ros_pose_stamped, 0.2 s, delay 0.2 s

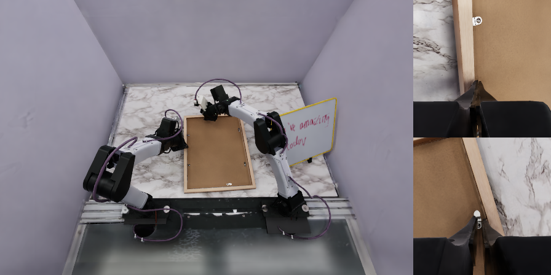R 481 42 30, 25 66 -71, 96 -25 11, 8. L 306 143 35, 50 -37 -78, 5 -89 46, 0. Camera -112 42 853, 49 -1 -87, -1 -100 0
right_pose: {position: {x: 0.4813, y: 0.0420, z: 0.0299}, orientation: {x: -0.720, y: -0.580, z: -0.330, w: 0.191}}
right_gripper: {position: 0.0083}
left_pose: {position: {x: 0.3057, y: 0.1425, z: 0.0350}, orientation: {x: 0.939, y: 0.087, z: 0.247, w: 0.222}}
left_gripper: {position: 0.0000}

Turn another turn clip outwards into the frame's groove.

right_pose: {position: {x: 0.4825, y: 0.0382, z: 0.0269}, orientation: {x: -0.836, y: -0.401, z: -0.344, w: 0.148}}
right_gripper: {position: 0.0000}
